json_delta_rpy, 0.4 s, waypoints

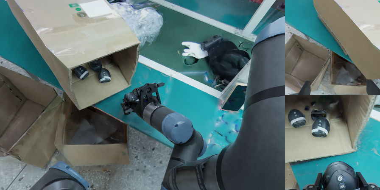R 419 -3 67, 64 39 -66, 37 -91 -17, 57. L 376 378 433, 49 2 -87, 0 -100 -3, 87. Camera 77 9 756, 46 -8 -88, -8 -100 4

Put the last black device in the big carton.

{"right": {"position": {"x": 69.8, "y": 148.3, "z": 6.6}, "rotation": {"roll": 0.2, "pitch": -6.7, "yaw": 19.8}, "grip": 0.20}}
